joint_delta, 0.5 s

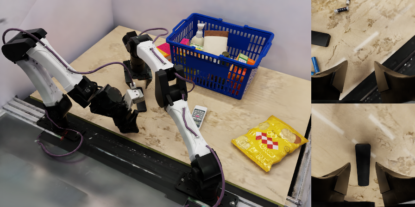R joints 56 155 156 -71 6 16, 322 146 50, 26 22 -94, 62 -78 -1, 59. L joints -80 68 21 4 -32 -25, 124 46 49, 62 -52 -58, -64 -77 -1, 60. Camera -598 -443 950, 65 35 -68, 48 -88 0

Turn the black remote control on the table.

R501521470518499506499 L500500500500500500501
